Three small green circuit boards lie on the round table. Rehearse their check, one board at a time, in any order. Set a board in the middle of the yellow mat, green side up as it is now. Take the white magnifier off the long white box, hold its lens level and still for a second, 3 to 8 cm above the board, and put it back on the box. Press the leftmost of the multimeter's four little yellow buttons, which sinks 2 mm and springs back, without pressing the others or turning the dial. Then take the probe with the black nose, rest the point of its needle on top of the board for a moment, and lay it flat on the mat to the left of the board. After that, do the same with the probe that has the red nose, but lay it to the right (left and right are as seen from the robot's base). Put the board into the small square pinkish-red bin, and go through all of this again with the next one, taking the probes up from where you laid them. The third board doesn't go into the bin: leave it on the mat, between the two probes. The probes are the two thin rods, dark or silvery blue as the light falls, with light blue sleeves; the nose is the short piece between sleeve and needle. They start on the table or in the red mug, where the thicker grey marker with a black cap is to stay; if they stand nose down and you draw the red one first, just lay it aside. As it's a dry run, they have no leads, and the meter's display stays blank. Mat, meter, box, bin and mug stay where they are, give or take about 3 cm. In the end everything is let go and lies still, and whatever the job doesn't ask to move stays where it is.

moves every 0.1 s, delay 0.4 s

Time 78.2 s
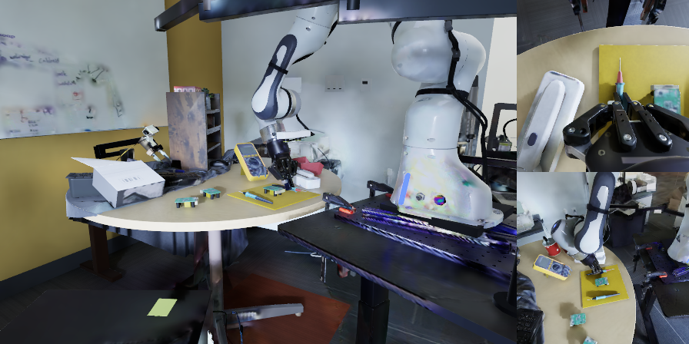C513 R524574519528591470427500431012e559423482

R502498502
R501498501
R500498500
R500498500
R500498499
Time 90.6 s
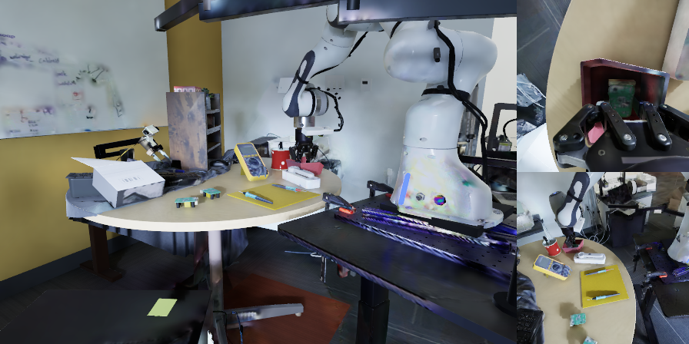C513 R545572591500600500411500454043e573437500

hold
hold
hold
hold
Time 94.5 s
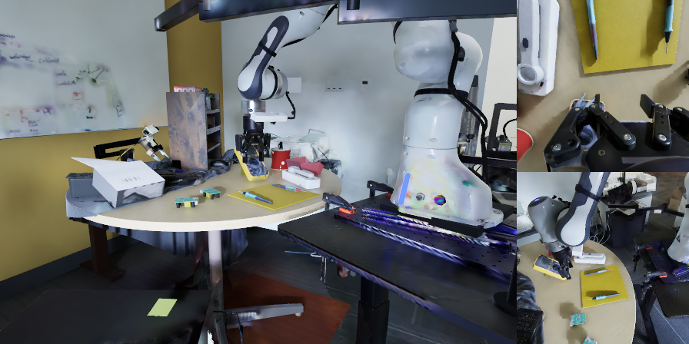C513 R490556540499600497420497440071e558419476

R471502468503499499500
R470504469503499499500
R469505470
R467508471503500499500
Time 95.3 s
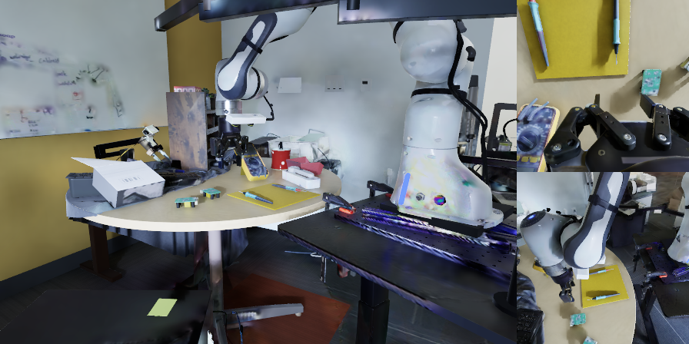C513 R471556519499600498424498435071e550419469

R481510490502501499500
R484509492
R488511494
R491512496
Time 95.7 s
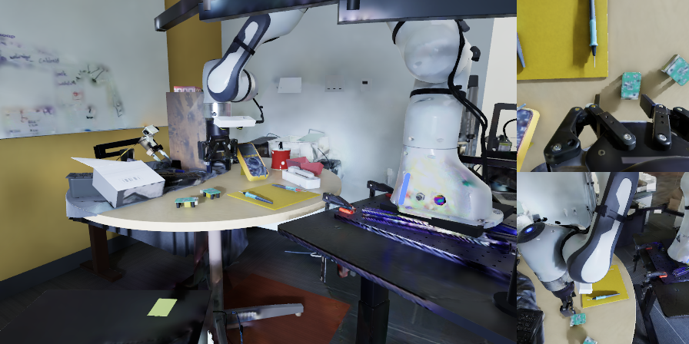C513 R463558510499600498425498434071e546421467

R494513498502501499500
R494513499503501499500
R494512500503501499500
R493512500503502500500
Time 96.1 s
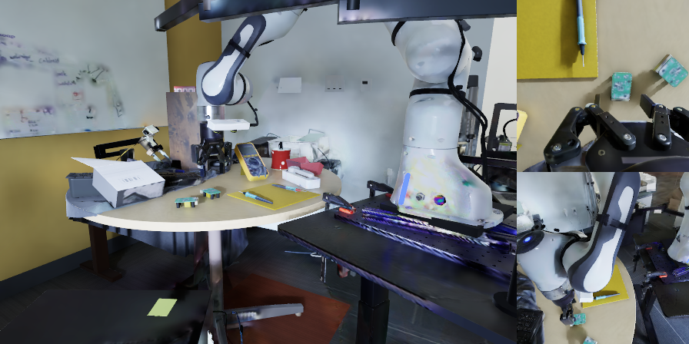C513 R459560507499600498426498433071e544423467

R493512500503502500500
R494510501503502500500
R496508502503502500500
R497505503503502500500
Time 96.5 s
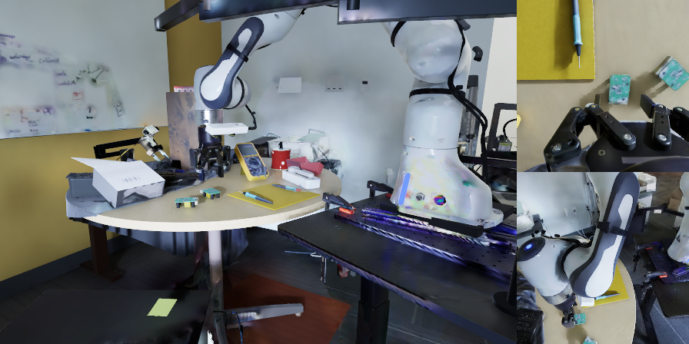C513 R458563506500600497426498432071e542425467

R497503503503502500500
R498502503503502499500
R498502503503502499500
R498502502502502499500
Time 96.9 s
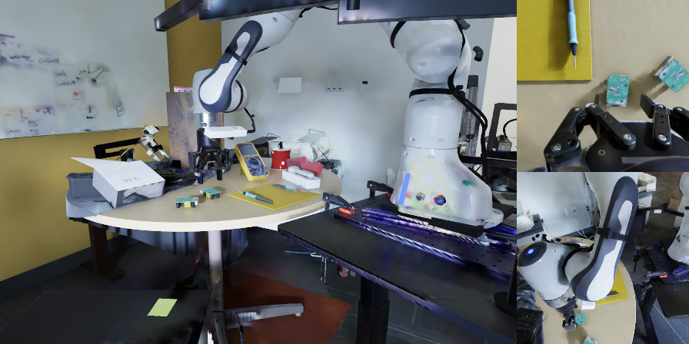C513 R457565505500600497426498432071e541426467

R499502502
R500502503
R501501502
hold
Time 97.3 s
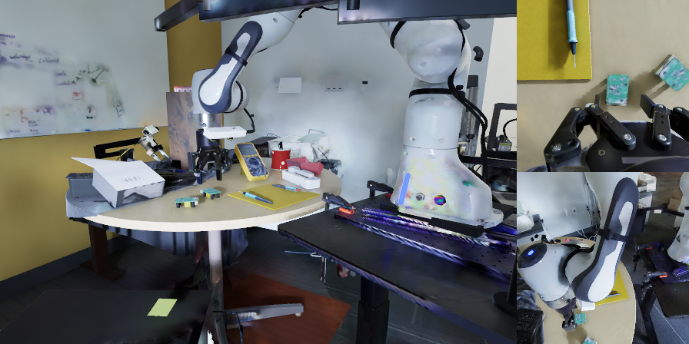C513 R456565505500600499426499433071e540427467

hold
hold
hold
R502509498
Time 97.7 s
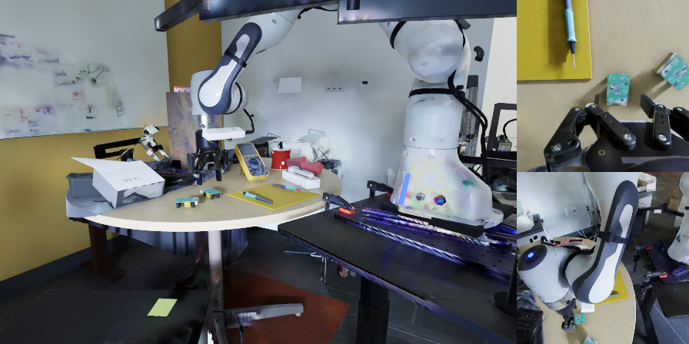C513 R456566506500600500425500434071e540427467

R504518496500501500500
R504525495
R505529495
R504521496
R503512498
R502504499
R501499500
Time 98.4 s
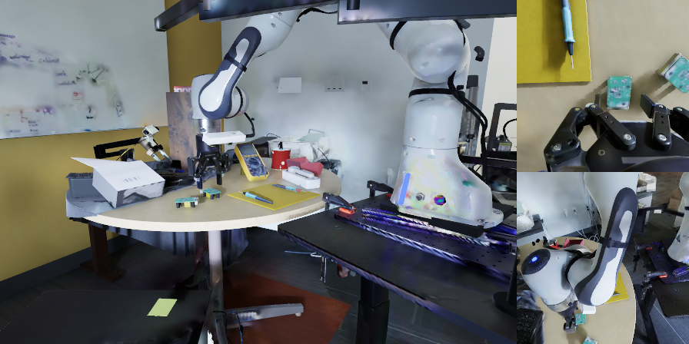C513 R457570505500600500425500434071e538429468

R501498500
R501498500
R501498499
R501498499
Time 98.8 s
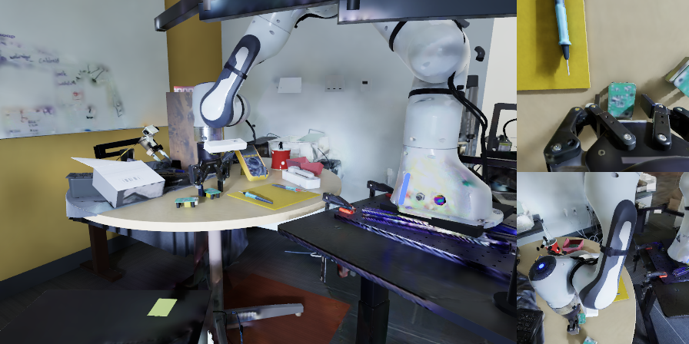C513 R457575504500600500425500434071e537432468

R501498499500500500460
R501498499500500500460
R501498499500500500460
R501498499500500500460
R502499499500500500460
R502499499500500500460
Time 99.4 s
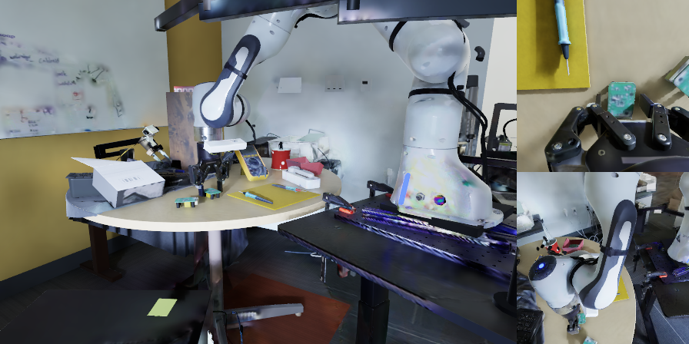C513 R457575504500600500424500434063e537432468

R503486499500500500460
R504472499500500500460
R517466500
R531466500
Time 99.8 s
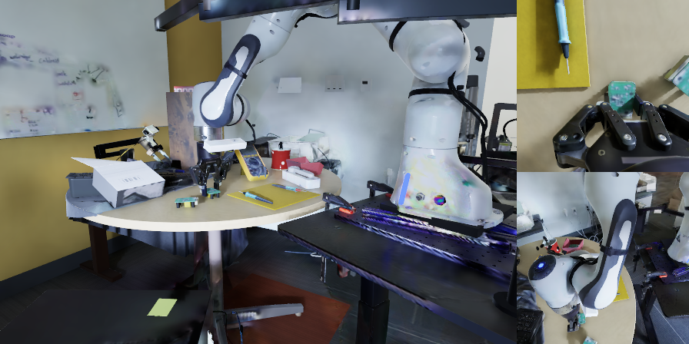C513 R457574504500600500424500434043e537431468

R545474500499499499490
R553481500
R555488500498497499490
R554491500498496500490
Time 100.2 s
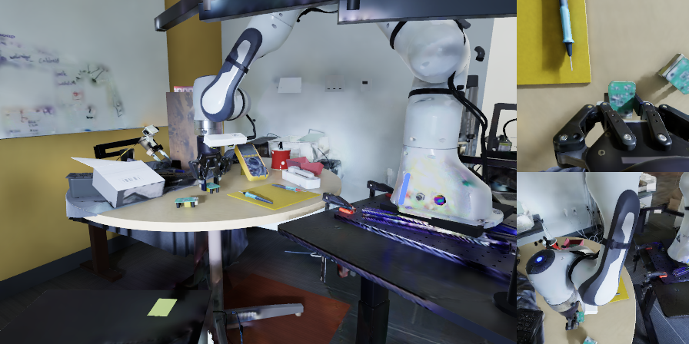C513 R457569505499600501424500435043e539427467

R552494500499496501490
R551495500499496501490
R550496500499496501490
R550497501499496501490
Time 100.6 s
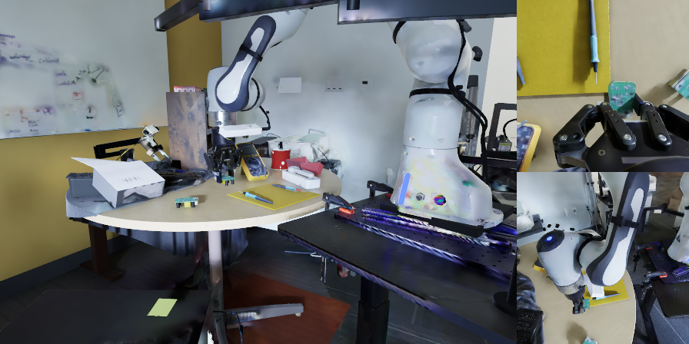C513 R471563506501600501424501436043e547419465

R549499503499496502490
R549500503499496502490
R546504503500496502490
R540505503500497501490
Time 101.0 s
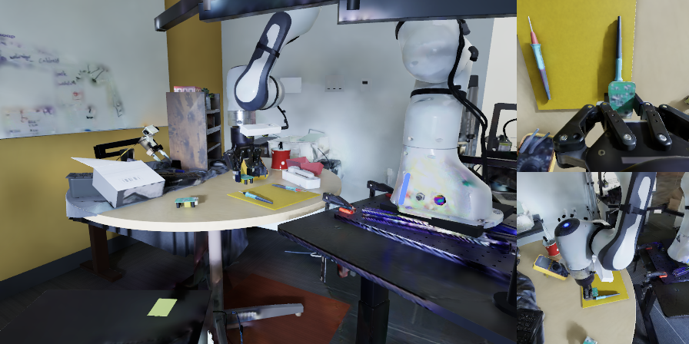C513 R486563506501600500424501435043e554414465

R531505502500497501490
R521508503500496501490
R513510504500496502490
R508512505500496502490
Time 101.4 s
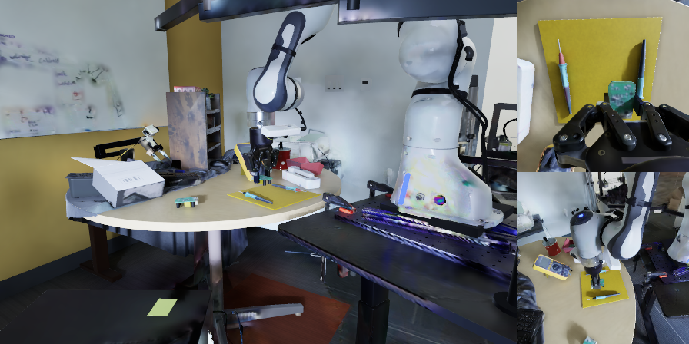C513 R499564507501600500425501434043e559411465

R505513505500497501490
R502512506500497501490
R500513506500497501490
R498514507500497501490
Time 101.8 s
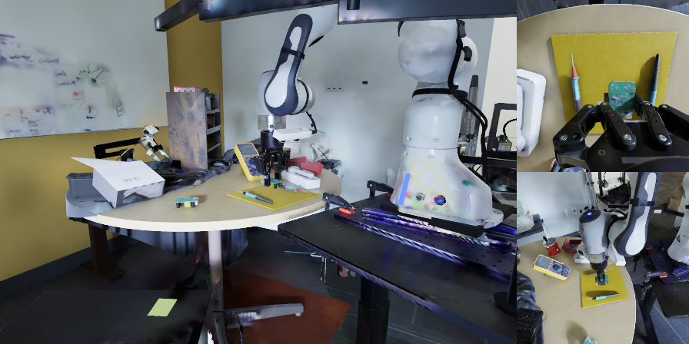C513 R508567506501600500425501434043e561410465

R498515507500497501490
R497514507500497501490
R497513507500497500490
R496510507500497500490
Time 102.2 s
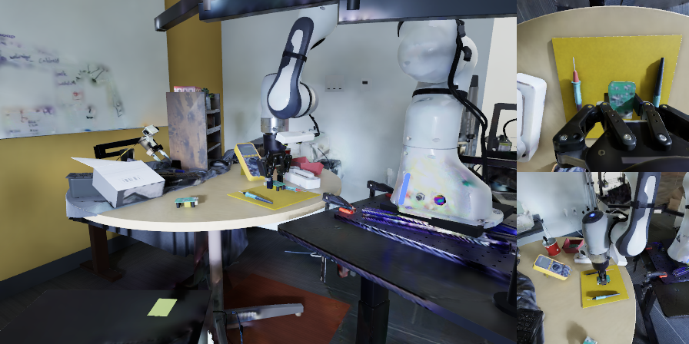C513 R510569506500600500425500434043e561411466

R495508508500497500490
R494506508500497501490
R494506508500497501490
R494506508500497501490
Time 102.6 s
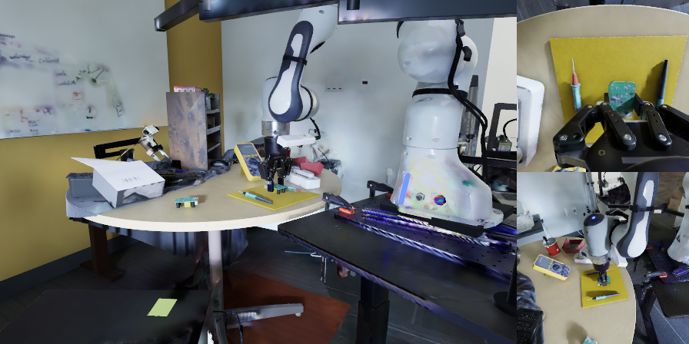C513 R510572506500600500425500434043e560412467

R494506508500497501490
R495506508
R496505506
R498503504
R499501502
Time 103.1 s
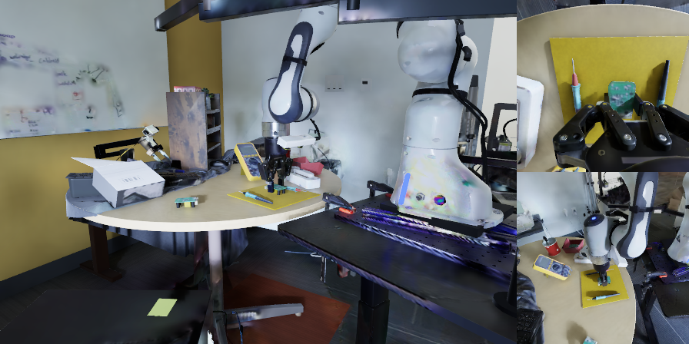C513 R510572506500600500426500433043e559412468

hold
R500498499
R500498498
R500498498
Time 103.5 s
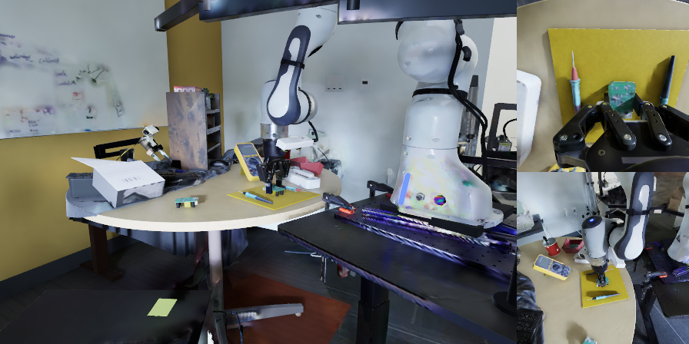C513 R509574508500600500427500431043e558414469

R500498498
R500498498
R500498498
R500498498
R500498498
R501498498
R501498499
R501498499
